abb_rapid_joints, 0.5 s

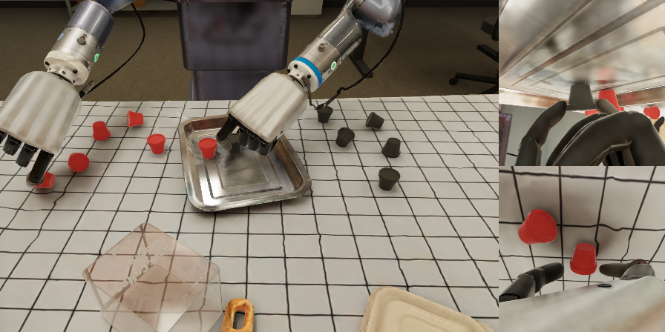R joints 67 -96 -2 -84 2 76 -70, 452 -281 29, 1 -31 -95, 100 4 0, 38, tips 0 94 120, -10 128 143, -23 81 103, -33 82 79, -50 83 72. L joints -48 -100 -19 -72 88 27 -1, 366 10 27, -42 -67 -61, 85 -52 0, 31, tips 16 92 119, 37 118 140, 35 78 87, 45 82 71, 57 85 57. Camera 863 31 362, -79 1 -62, 0 100 1
T_ROB_R: MoveAbsJ [66.5,-96.2,-2.4,-83.7,1.6,76.0,-70.2], vmax, fine, tool0;
T_ROB_R: g_MoveTo 37.5;
T_ROB_R: Set_thumb [0.0,94.2,120.3];
T_ROB_R: Set_index [-9.8,127.6,143.2];
T_ROB_R: Set_middle [-23.1,80.6,103.0];
T_ROB_R: Set_ring [-33.1,82.2,78.9];
T_ROB_R: Set_little [-50.0,83.2,71.6];
T_ROB_L: MoveAbsJ [-47.6,-99.7,-18.9,-71.6,88.4,26.6,-1.4], vmax, fine, tool0;
T_ROB_L: g_MoveTo 31.0;
T_ROB_L: Set_thumb [15.9,92.2,118.5];
T_ROB_L: Set_index [37.4,118.2,140.4];
T_ROB_L: Set_middle [35.1,78.0,87.2];
T_ROB_L: Set_ring [44.7,82.4,70.7];
T_ROB_L: Set_little [56.9,84.7,57.0];

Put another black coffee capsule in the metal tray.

T_ROB_R: MoveAbsJ [52.1,-78.2,1.0,-90.3,-22.3,55.2,-43.6], vmax, fine, tool0;
T_ROB_R: g_MoveTo 44.6;
T_ROB_R: Set_thumb [0.0,94.3,120.0];
T_ROB_R: Set_index [-9.8,127.3,143.2];
T_ROB_L: MoveAbsJ [-44.3,-91.0,-21.5,-87.4,72.8,24.6,20.1], vmax, fine, tool0;
T_ROB_L: g_MoveTo 44.8;
T_ROB_L: Set_thumb [16.6,90.9,120.6];
T_ROB_L: Set_index [37.3,121.5,141.4];
